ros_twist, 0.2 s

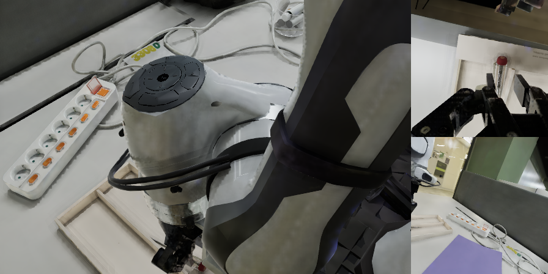R 273 209 76, -5 -2 -100, -19 98 -1, 31. Camera 114 350 608, 44 -46 -77, -73 -69 0

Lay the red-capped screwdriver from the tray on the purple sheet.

twist: {linear: {x: -0.023, y: -0.001, z: -0.072}, angular: {x: 0.00, y: 0.00, z: 0.00}}
gripper: {position: 0.031}
